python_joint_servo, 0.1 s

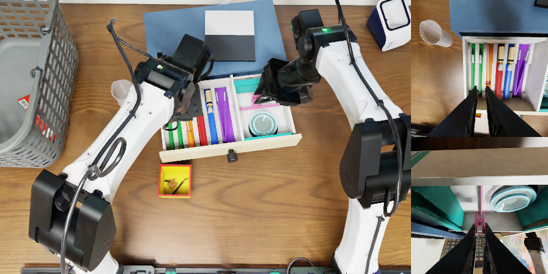R joints 9 124 105 -68 -33 93, 408 -85 118, -5 54 -84, -99 -14 -3, 13. L joints -26 104 89 -63 -8 -34, 357 102 159, 25 4 -97, 15 -99 0, 15. Camera 33 39 898, 33 0 -94, 0 -100 0
right.servo_j([0.155, 2.169, 1.829, -1.181, -0.582, 1.621])
right.gripper.move(0.013)
left.servo_j([-0.462, 1.812, 1.552, -1.099, -0.137, -0.587])
left.gripper.move(0.015)

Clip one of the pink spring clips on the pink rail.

right.servo_j([0.154, 2.236, 1.830, -1.183, -0.579, 1.619])
right.gripper.move(0.000)
left.gripper.move(0.014)
